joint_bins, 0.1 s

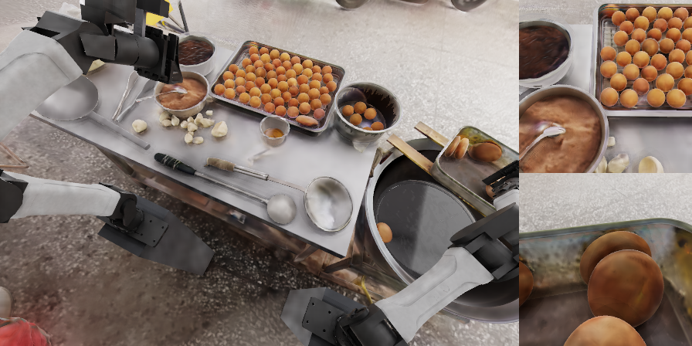R joints -32 166 133 3 0 0, 597 -679 232, 73 -46 -50, -53 -85 1, 66. L joints 1 71 71 -42 -1 0, 330 312 524, 74 2 -67, 3 -100 -1, 42. Camera -13 -90 946, 41 19 -89, 42 -91 0

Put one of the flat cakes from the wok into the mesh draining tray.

128 128 127 128 128 128 212 128 128 128 128 128 128 144
